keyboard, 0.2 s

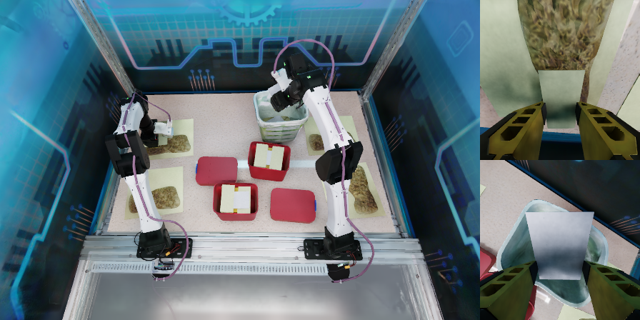R 143 743 662, -15 85 50, 85 -14 50, 63. L -410 933 613, 1 100 1, 10 1 -99, 41. Camera 975, -3 88 48, 100 4 0

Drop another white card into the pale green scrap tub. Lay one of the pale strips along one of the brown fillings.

R> r2 s1 x10 L> s1 x7
